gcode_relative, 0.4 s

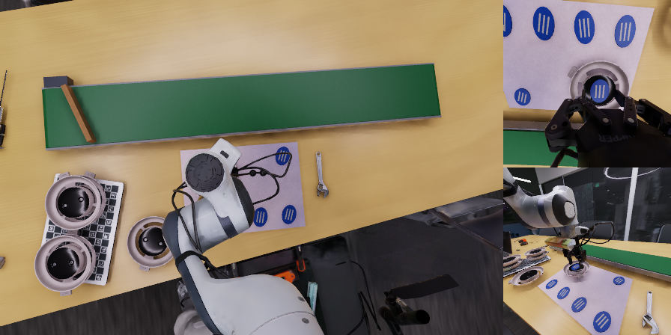R 483 202 49, 0 -1 -100, -6 100 -1, 70. Camera 459 171 893, 5 -10 -99, -8 -99 9

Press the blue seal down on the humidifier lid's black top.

G91 G1 X2.9 Y0.7 Z9.1 A0.5 B-0.7 C-0.1 S27.5
